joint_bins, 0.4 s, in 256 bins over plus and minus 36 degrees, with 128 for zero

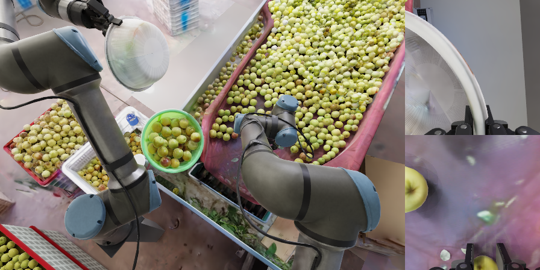R joints -60 -145 -78 -61 99 27, 626 -6 21, -27 -1 -96, 2 -100 1, 27. L joints -26 -137 -46 -183 52 93, 478 553 525, 23 -97 9, -2 9 100, 13. Camera 146 -44 1049, 33 26 -91, 62 -79 0

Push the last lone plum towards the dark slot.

131 135 111 138 129 131 77 128 128 128 128 128 128 0
